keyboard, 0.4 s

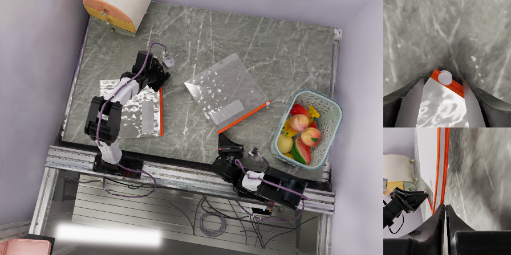R 132 1326 230, 5 29 95, 19 94 -30, 4. L -136 1353 485, 46 80 39, 64 1 -77, 51. Camera 1371, 0 98 20, 100 0 0

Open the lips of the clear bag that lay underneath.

R> x4 L> a11 r19 s46 k8 q14 j5 z17
